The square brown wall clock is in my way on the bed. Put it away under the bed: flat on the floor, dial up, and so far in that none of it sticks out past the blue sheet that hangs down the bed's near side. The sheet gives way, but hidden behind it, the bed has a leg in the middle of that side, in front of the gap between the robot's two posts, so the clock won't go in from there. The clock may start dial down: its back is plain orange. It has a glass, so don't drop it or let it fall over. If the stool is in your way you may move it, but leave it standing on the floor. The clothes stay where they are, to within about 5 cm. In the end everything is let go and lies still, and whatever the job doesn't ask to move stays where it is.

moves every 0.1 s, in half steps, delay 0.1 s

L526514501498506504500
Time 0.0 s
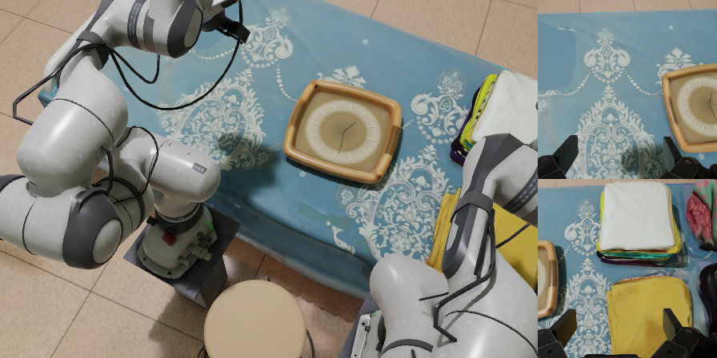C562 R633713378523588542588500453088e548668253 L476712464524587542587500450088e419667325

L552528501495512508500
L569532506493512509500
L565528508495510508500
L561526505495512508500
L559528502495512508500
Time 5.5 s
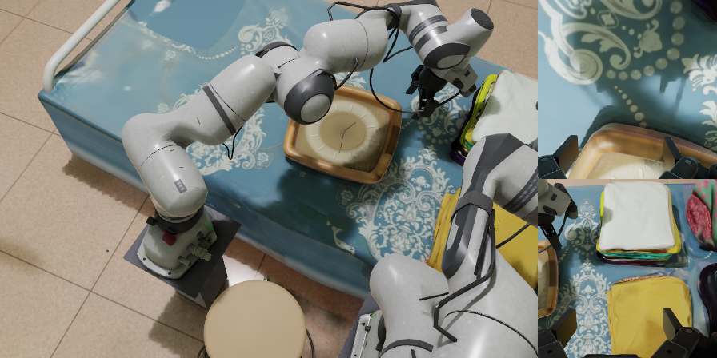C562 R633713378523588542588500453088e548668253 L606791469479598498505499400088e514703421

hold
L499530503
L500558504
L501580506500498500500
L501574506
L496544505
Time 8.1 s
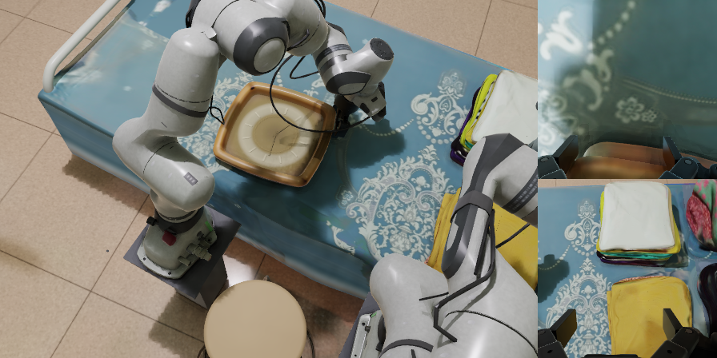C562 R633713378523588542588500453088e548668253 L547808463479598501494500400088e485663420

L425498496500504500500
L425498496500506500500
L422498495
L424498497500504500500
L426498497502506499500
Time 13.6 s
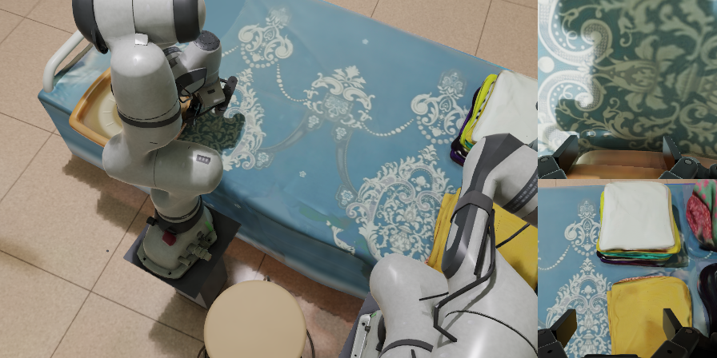C562 R633713378523588542588500453088e548668253 L444807473481598506471500404088e446646412

L487500510
L493500509
L497500507
L499502505
L499502505
L499502505
L500500507
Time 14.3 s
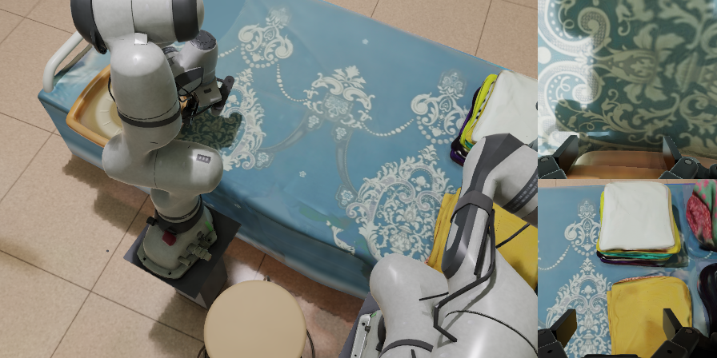C562 R633713378523588542588500453088e548668253 L442807474481598506470500405088e446646412

L499500505
hold
hold
hold
L514482496
L525466492
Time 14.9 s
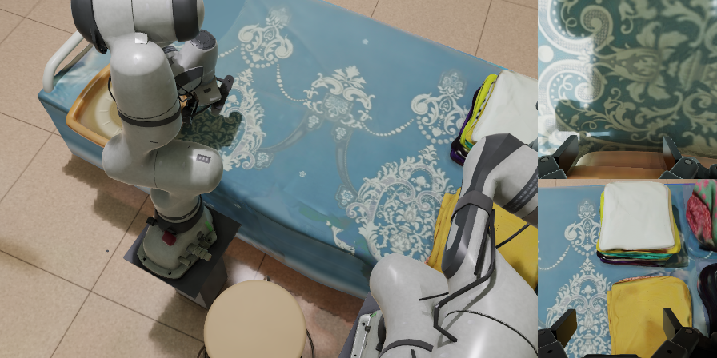C562 R633713378523588542588500453088e548668253 L442807474481598506470500405088e445646411

L522426489497492495500
L506402490495486487500
L481406492491480477500
L471426490491474473500
L465454495491474473500
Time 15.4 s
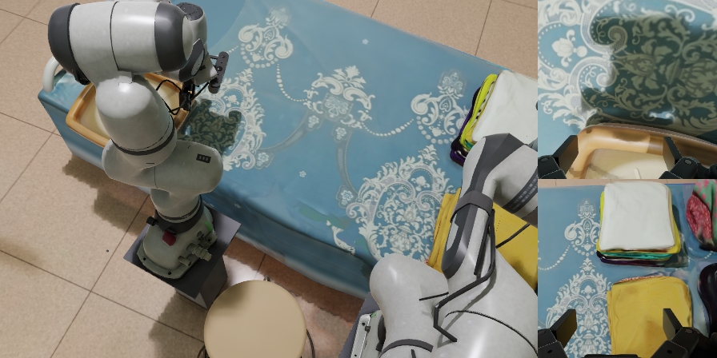C562 R633713378523588542588500453088e548668253 L442788473491600501482499402088e443640390

L468460501491474473500
L466466497491474473500
L463468496491474473500
L457472495491474473500
L457472495493474472500
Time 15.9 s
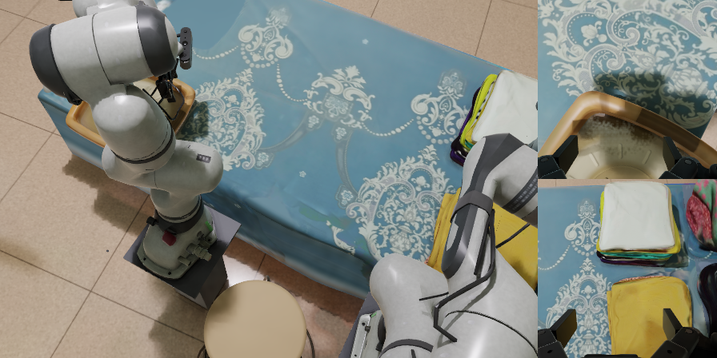C562 R633713378523588542588500453088e548668253 L431778473516599494507493400088e438640384

L455478494493474472500
L456482493491474473500
L455484492491474473500
L454482493491474473500
L453484488493474472500
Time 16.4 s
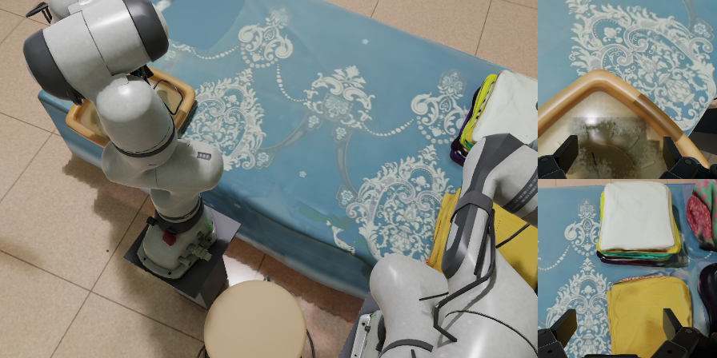C562 R633713378523588542588500453088e548668253 L418773471541591495529482406088e434641388

L453486488493474472500
L457488486491474473500
L456490484490474471500
L456488482493474472500
L455490480493474472500
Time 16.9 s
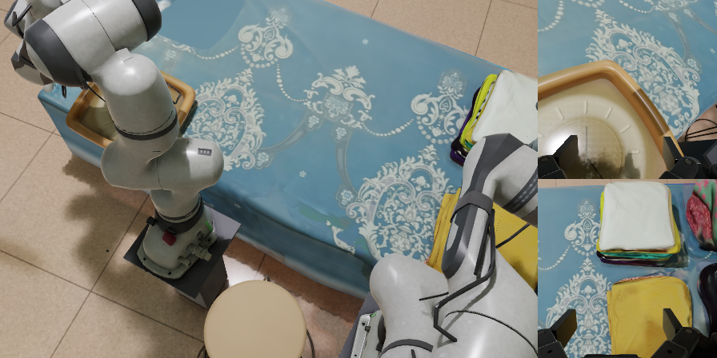C562 R633713378523588542588500453088e548668253 L403770467564577503547464419088e430644400

L458490476493474472500
L458490476493474472500
L459492474493474472500
L462492471493474472500
L463494469493474472500
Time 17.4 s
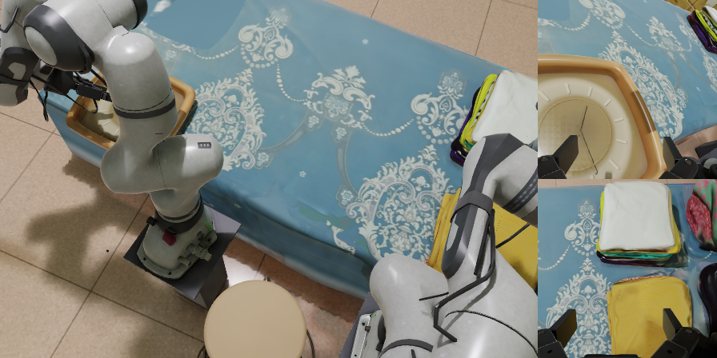C562 R633713378523588542588500453088e548668253 L392768460578561515554448434088e423649411

L463496469493474472500
L464498468491474473500
L463498466491474473500
L465502465493474472500
L467504464493472472500
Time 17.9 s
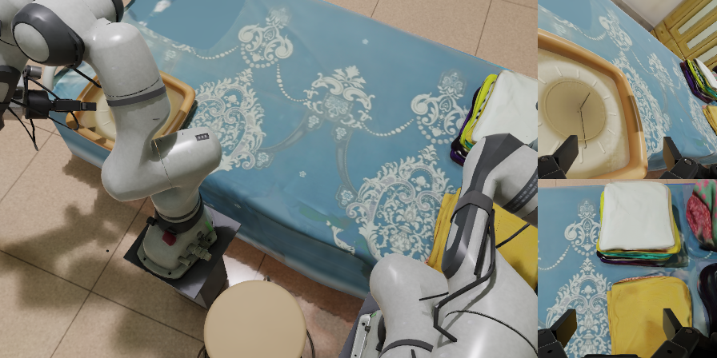C562 R633713378523588542588500453088e548668253 L381767449585542533553429454088e409659418

L469510463491472470500
L472510465493474472500
L472516465493474472500
L475520466493472472500
L481528467493472472500
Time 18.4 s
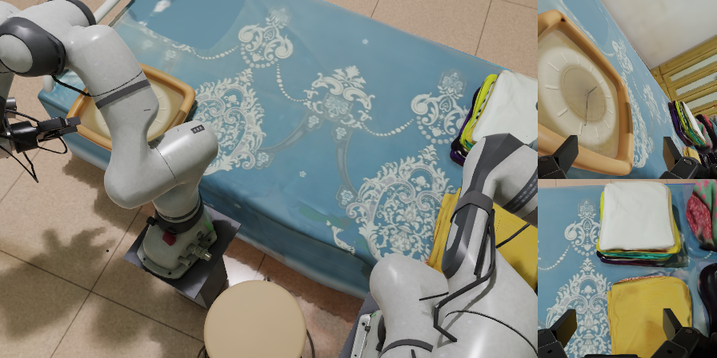C562 R633713378523588542588500453088e548668253 L373771439582526551545415471088e396669419

L484534470493474472500
L490540476493474472500
L493544481493472472500
L501548486493472472500
L506548490494472471500
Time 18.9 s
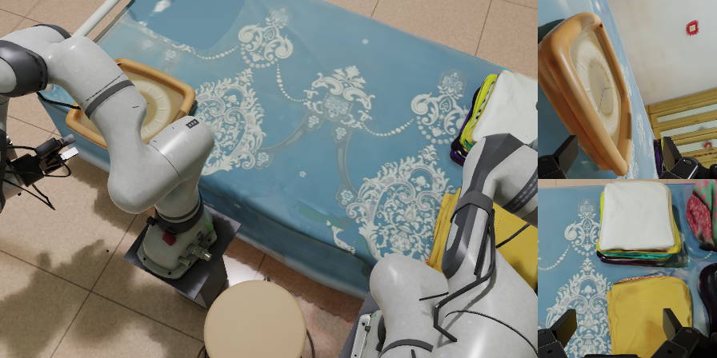C562 R633713378523588542588500453088e548668253 L370782431571512569528405487088e383681415

L508546498495476475500
L508538502495480480500
L508528505494484482500
L504514507498490489500
L505514504499492491500
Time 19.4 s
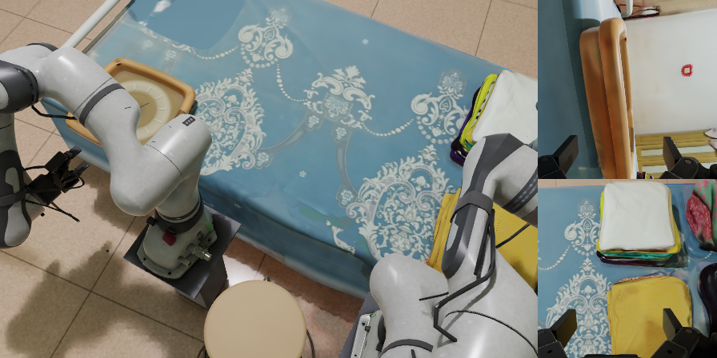C562 R633713378523588542588500453088e548668253 L372792429558504581511401496088e377690413

L505512504498492489500
L506514506498490489500
L506512506498492492500
L505510504498494492500
L505512504498494492500
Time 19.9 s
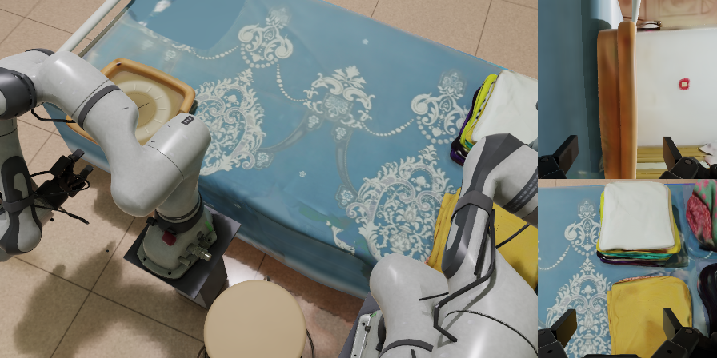C562 R633713378523588542588500453088e548668253 L372796429552502585505400499088e375694412

L506514506499492491500
L503508505499494494500
L501500506
L500496504
L503496505
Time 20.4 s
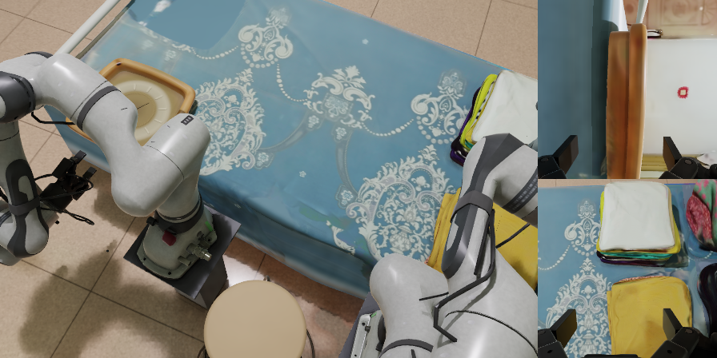C562 R633713378523588542588500453088e548668253 L373798430549501587501400500088e374695411

L505498504
L502498503
hold
hold
hold
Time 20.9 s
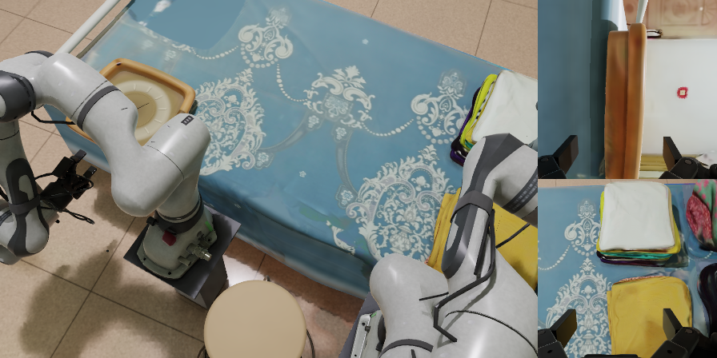C562 R633713378523588542588500453088e548668253 L373798430549501587501400500088e375693412

hold
L520498518499496503500
L539498537498492504500
L551498554498492504500
L543500553498494504500
L520502530
L514502524
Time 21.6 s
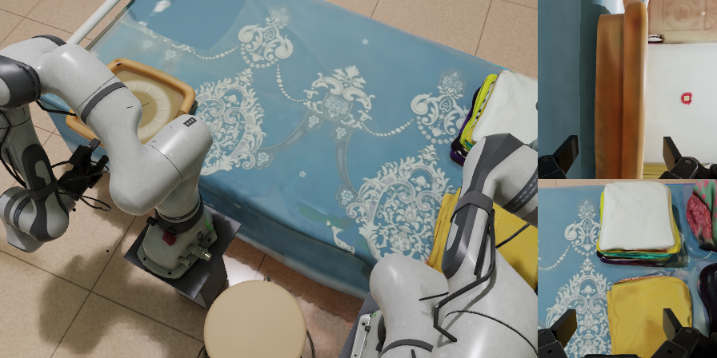C562 R633713378523588542588500453088e548668253 L382797440545503589503400502088e379688416

L511498526
L515500533
L514502527
L509500518
L505500513
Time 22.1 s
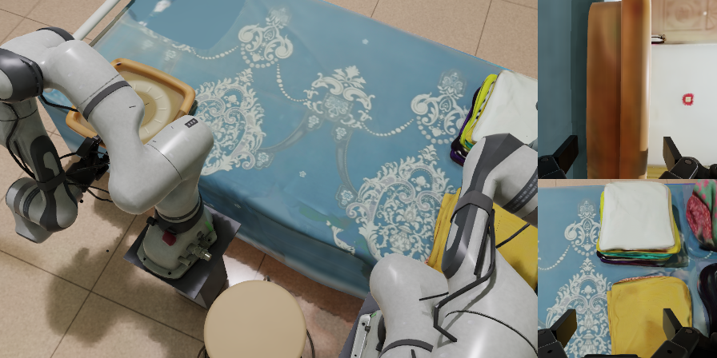C562 R633713378523588542588500453088e548668253 L385798446544503590503400502088e382686418

L507500512
L508500514
L506500515
L504500511500500500460
L503500505500500500460
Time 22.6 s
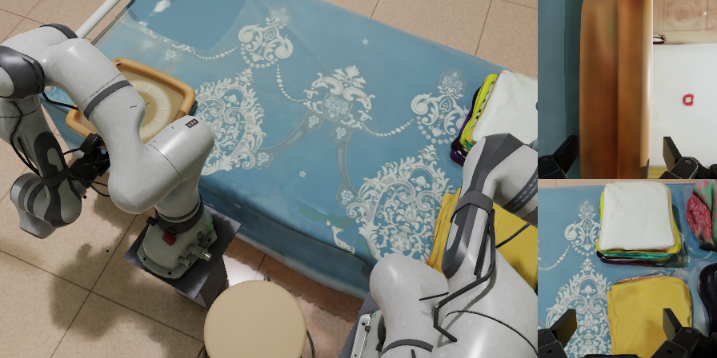C562 R633713378523588542588500453088e548668253 L387797449544503590503400502086e383685419

L502500503500500500460
L502500503500500500460
L501500502500500500460
L501500502500500500460
L501500502500500500460
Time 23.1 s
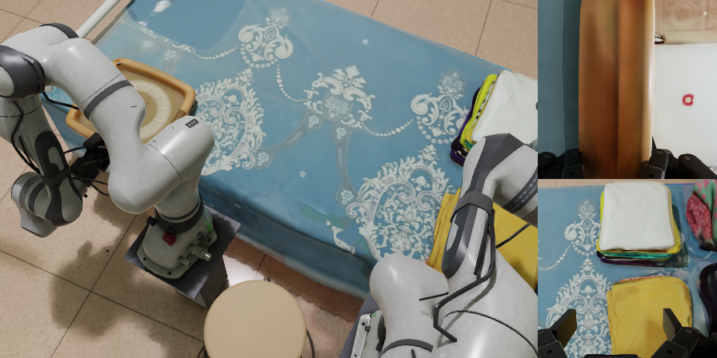C562 R633713378523588542588500453088e548668253 L387797450544503590503400502054e384684419

L501500502500500500460
L487458487497500502490
L476418472495500503490
L456390449493502504490
L449394442494502501490
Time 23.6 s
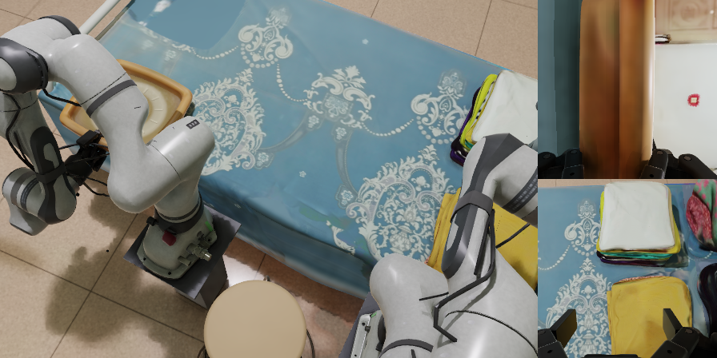C562 R633713378523588542588500453088e548668253 L383789447544508589505400506054e387677417

L450432444491502501490
L458450453492502502490
L463454457492502502490
L475466470
L472468468497500502490
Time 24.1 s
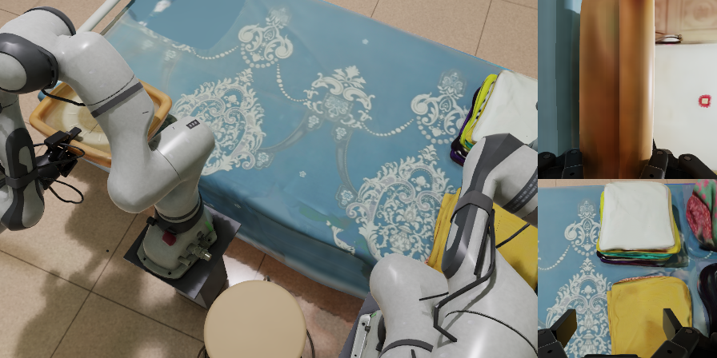C562 R633713378523588542588500453088e548668253 L371776433545518588509402516054e394664407

L469472463495502503490
L452466447489502504490
L467464464
L473476467495500503490
L468488458489502504490
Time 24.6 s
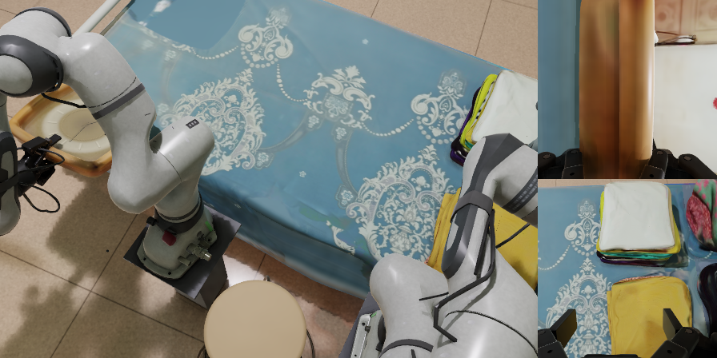C562 R633713378523588542588500453088e548668253 L362771424544528586513404524054e395660403

L452484443484502508490
L469476463492502502490
L478490467495500503490
L470504457488502507490
L452508440482502509490
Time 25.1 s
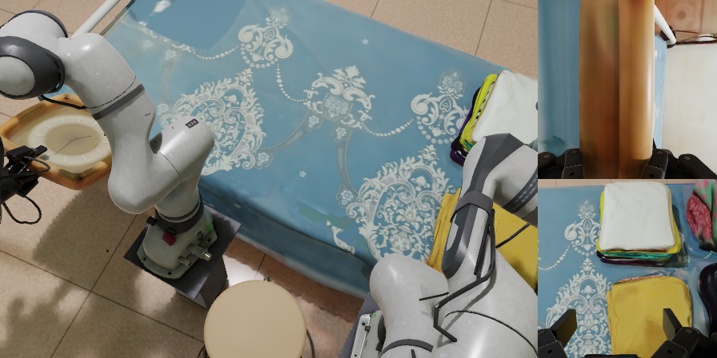C562 R633713378523588542588500453088e548668253 L354772413542541581519409536054e395660401

L470492462490502503490
L481508472493500504490
L478528467488502507490
L466540451482502509490
L478516471490502503490
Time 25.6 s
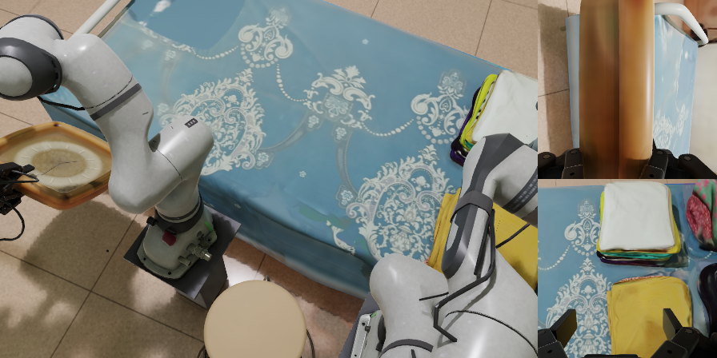C562 R633713378523588542588500453088e548668253 L345779402539556573527417549054e393662402

L487522482495500503490
L488540484492500507490
L483560475488500507490
L489538486495502503490
L493522497500502500490
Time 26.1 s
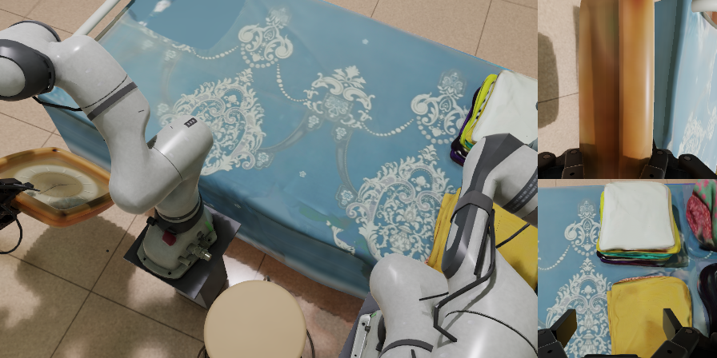C562 R633713378523588542588500453088e548668253 L341792396537566565532425558054e388668404

L495518499501500502490
L496526498498498501490
L500524500
L498512501501500502490
L497506499
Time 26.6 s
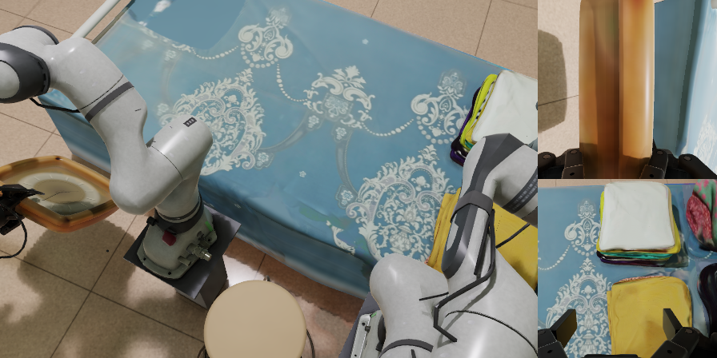C562 R633713378523588542588500453088e548668253 L340799395536568564532427560054e386671406

L497506499
L500506500502500499490
L497508499
L497506499
hold
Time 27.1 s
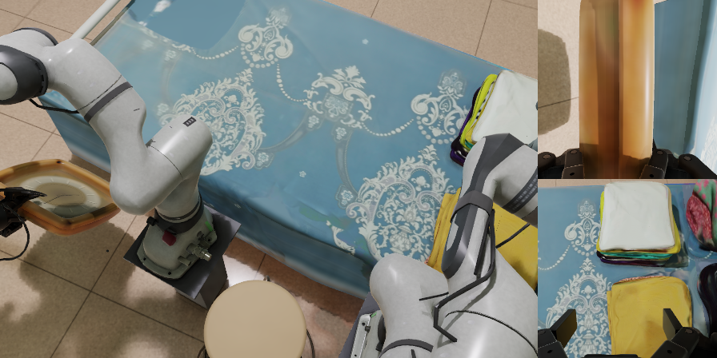C562 R633713378523588542588500453088e548668253 L339803395535569563533428561054e384673406

L499496498
L497490499
L498490501
L501490502
L501490502
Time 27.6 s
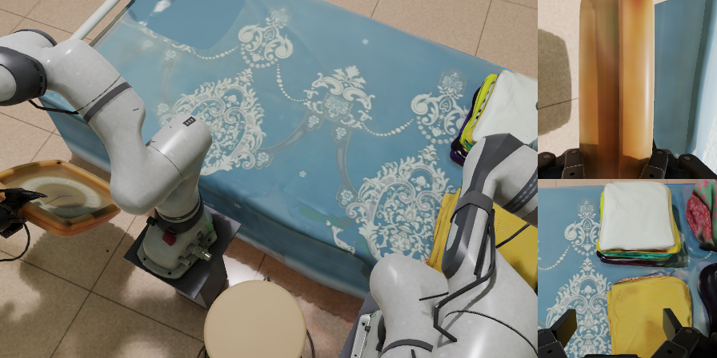C562 R633713378523588542588500453088e548668253 L339803395535569564533427560054e384674406

L500492500
L499494498
hold
hold
hold
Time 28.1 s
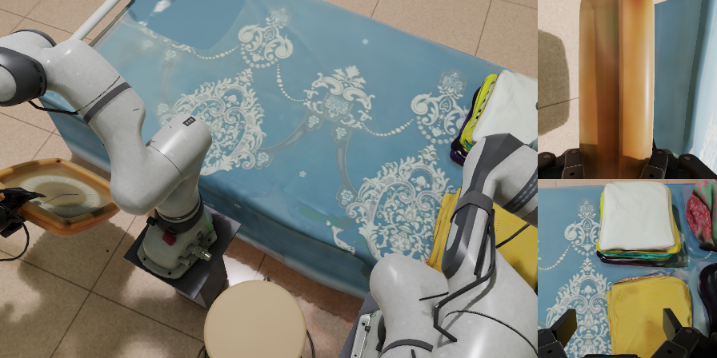C562 R633713378523588542588500453088e548668253 L339802395535568564533427560054e383674406

hold
L502530503497500502490
L504560507
L504584511495500503490
L502556508
L499544510
L505548516
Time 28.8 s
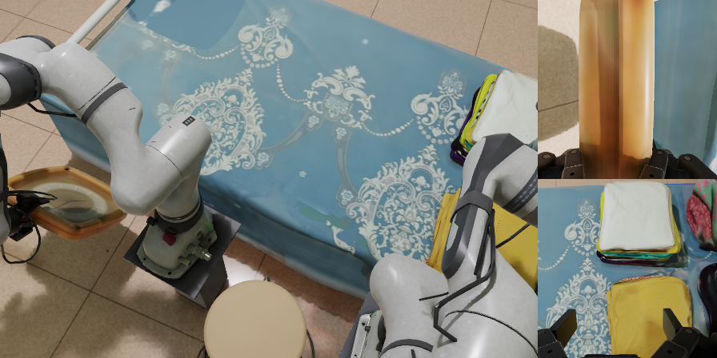C562 R633713378523588542588500453088e548668253 L341815397535570562534429562054e380680408

L512576521
L507558512
L503546517502500499490
L506542522506500499490
L518568531505500497490
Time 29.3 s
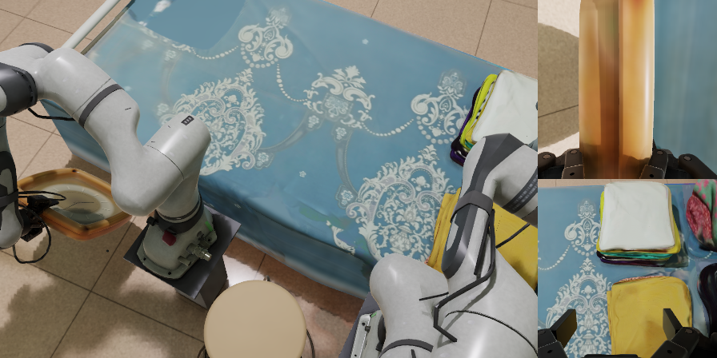C562 R633713378523588542588500453088e548668253 L342827402535569563534428561054e377687409

L516556519
L511544522502500499490
L513538530508498498490
L523560538510498497490
L518550522
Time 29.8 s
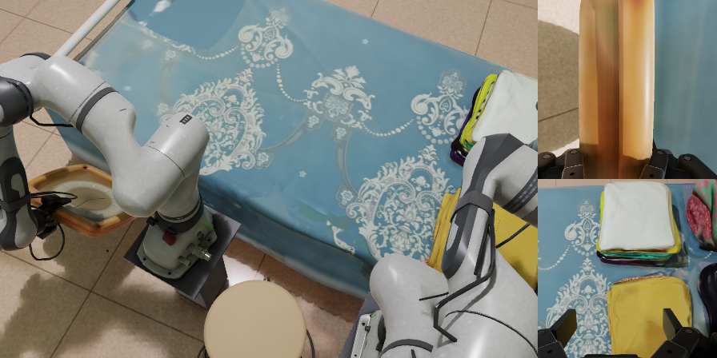C562 R633713378523588542588500453088e548668253 L348842410537564567531423556054e373697409

L514540524503500498490
L517534536507500496490
L527554549510500494490
L522546529507500496490
L516536527505498497490
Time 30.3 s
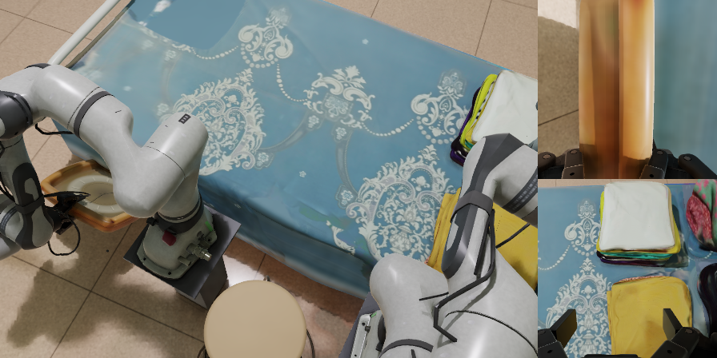C562 R633713378523588542588500453088e548668253 L353853419540559570529420552054e370707410

L520530537508498498490
L532544553510500494490
L525540534507500496490
L520532530505500497490
L522526541508498498490
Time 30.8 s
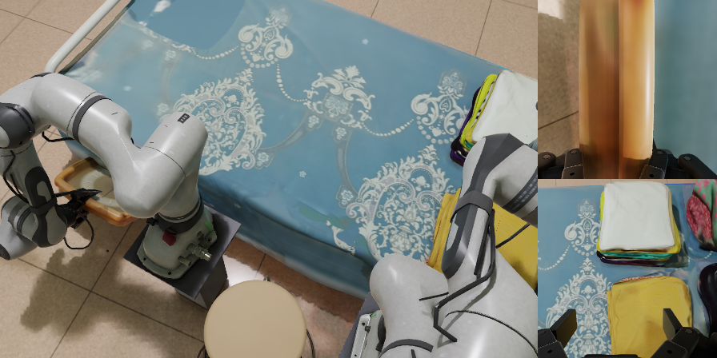C562 R633713378523588542588500453088e548668253 L357860427541554573526416547054e369715410

L537538557510500494490
L529536536505500497490
L521530532503500498490
L523524542505498497490
L540532563509498495490
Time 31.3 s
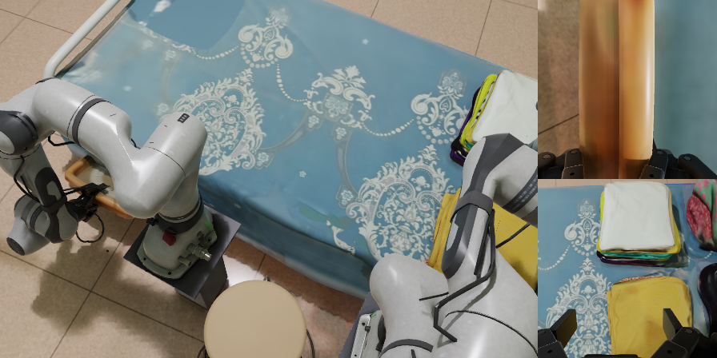C562 R633713378523588542588500453088e548668253 L362867438542549576524413542054e369721411

L531532540504500495490
L524526532503500498490
L524520544505498497490
L539528561509498495490
L534528541
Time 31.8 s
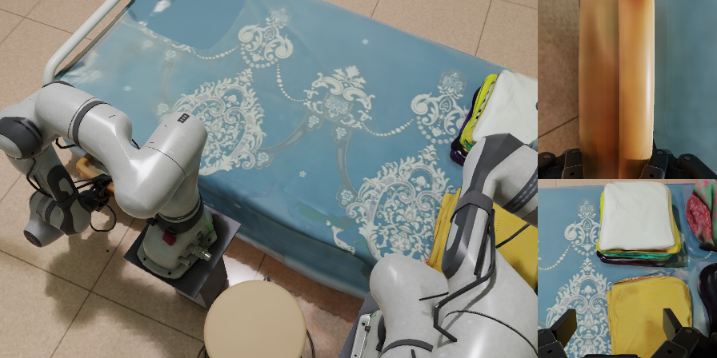C562 R633713378523588542588500453088e548668253 L370873453544542580521409537054e371728413

L526524536503500498490
L527518545
L541524561504498495490
L546532561502500496490
L538528556502500496490
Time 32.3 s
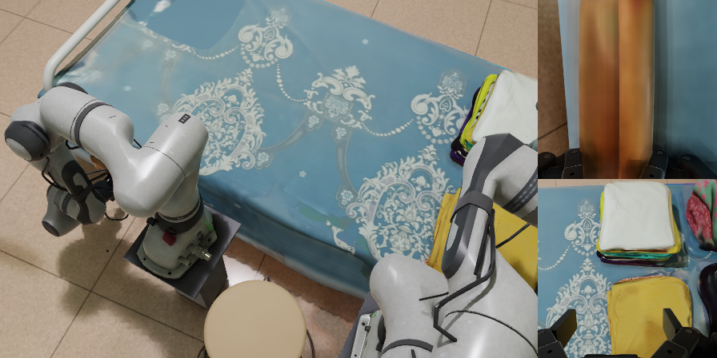C562 R633713378523588542588500453088e548668253 L376878464544539580520408534054e373734416

L519526533
L512528512e501530490
L507532496e499532482
L509530499
L509530504
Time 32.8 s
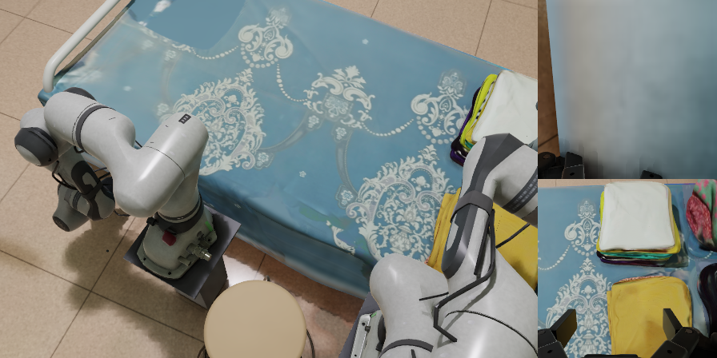C562 R633713378523588542588500453088e548668253 L379885469545539581519408534054e375741417

L512532504498500501490
L509538499491500505521
L508548493484500508521
L511554491478500511531
L510546497482500509523
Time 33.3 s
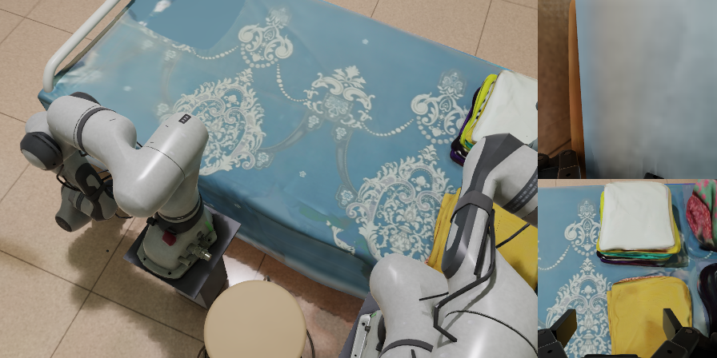C562 R633713378523588542588500453088e548668253 L379892469543544579522410538067e376745417

L507544491482500509516
L504544488484498508506
L507532491490498503500
L509530492490500503500
L507530491490500503500
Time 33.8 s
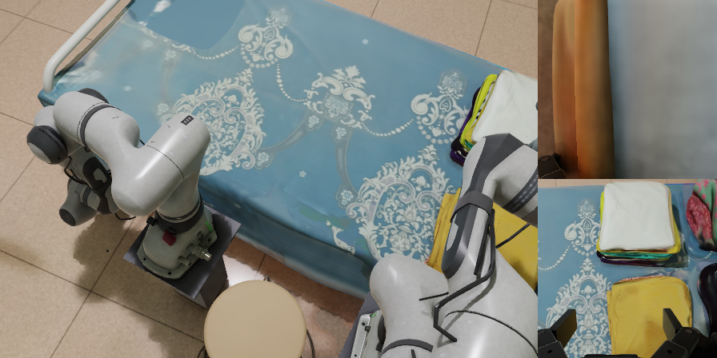C562 R633713378523588542588500453088e548668253 L378899469540555573527416548088e379746421

L508532490489500504500e504512500
L508524493494500501500e502510496
L508520490496500500500
L506520490496498500500
L507524489492500502500
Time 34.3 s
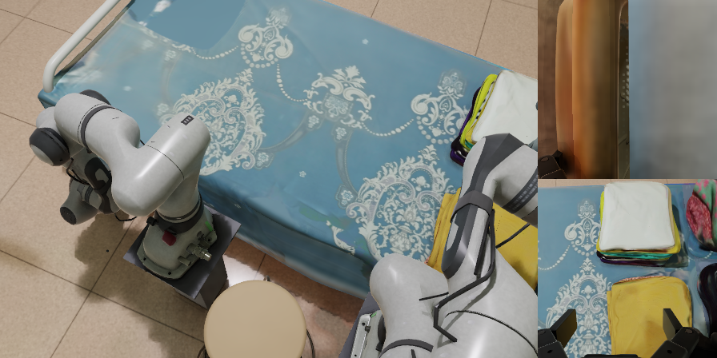C562 R633713378523588542588500453088e548668253 L378903468539559571529419551088e380748421

L507524489492500502500
L507522491494500501500
L508518490
L508514490
L509510492
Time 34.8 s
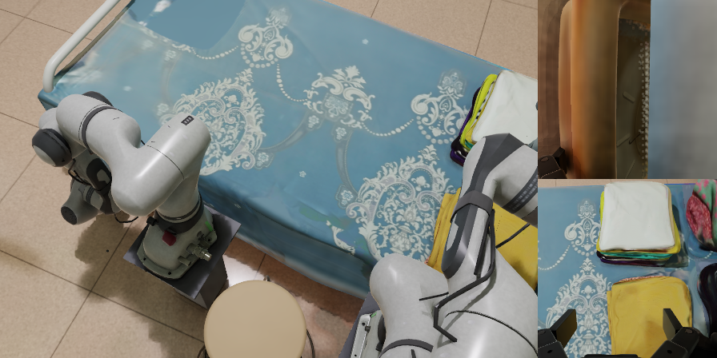C562 R633713378523588542588500453088e548668253 L377906467538561569530421553088e380749421

L509508495
L509508495
L509508495
L509508495
L505506497
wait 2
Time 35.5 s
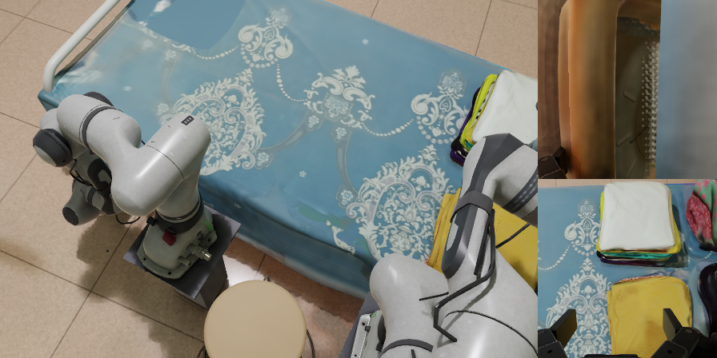C562 R633713378523588542588500453088e548668253 L378907466538562569530421554088e380750421

hold
L493500488
L487498478
L481496467503500501500
L482492466
L480492458505500497500
L478492452507500496500
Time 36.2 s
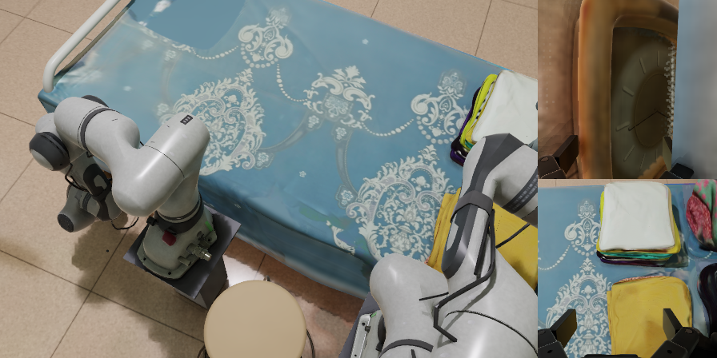C562 R633713378523588542588500453088e548668253 L375906460538561570530421553088e379750418

L491494477505500497500
L508498509505500497500
L523502538e503504501
L522502536501502497500e504504502
L517500529
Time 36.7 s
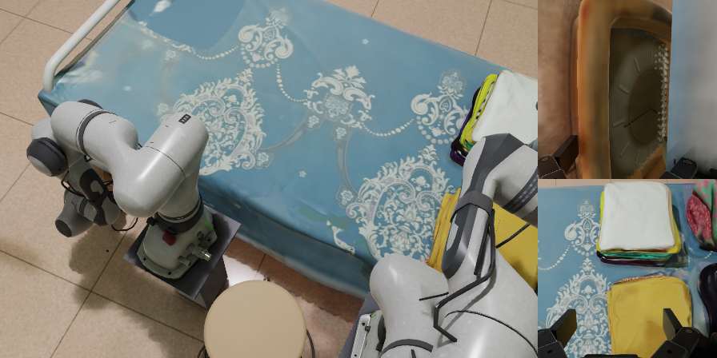C562 R633713378523588542588500453088e548668253 L375905461539557572528418550088e378751416

L521494534505500497500
L525498541
L524498544
L513500525
L512498521502500499500
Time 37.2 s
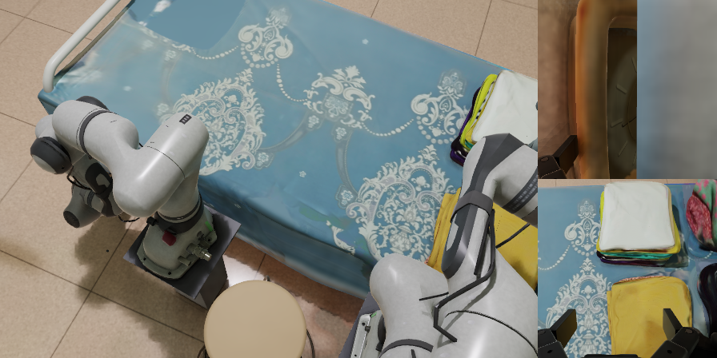C562 R633713378523588542588500453088e548668253 L380904470540555573527417548088e379751418

L511496519
L515496526
L510498517
L507500512502500499500
L506498510
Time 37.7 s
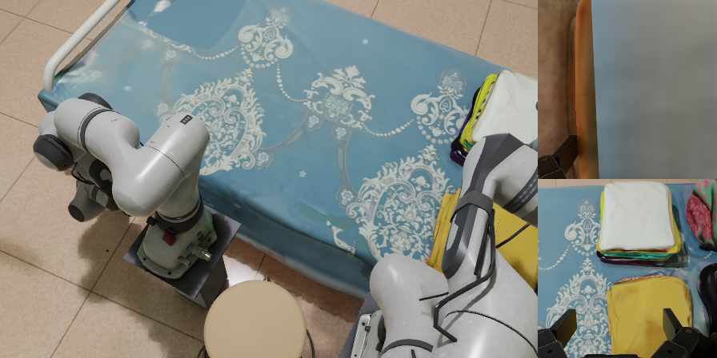C562 R633713378523588542588500453088e548668253 L383904475540554574527416547088e380751420

L508498514
L506500515
L508500514
L508500514
L506500510
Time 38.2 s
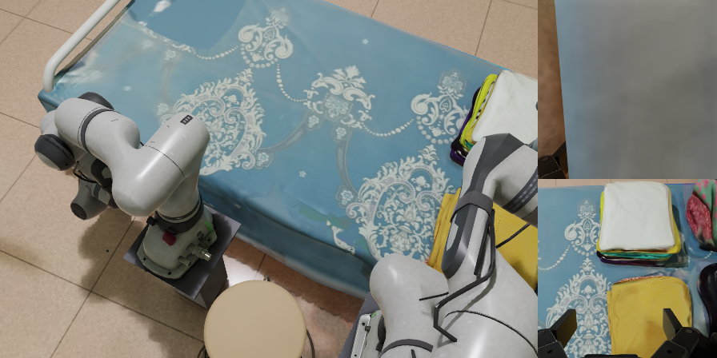C562 R633713378523588542588500453088e548668253 L384903478540553574526415546088e381751421

L502500503
hold
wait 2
L487490475
L473482451
L467476436
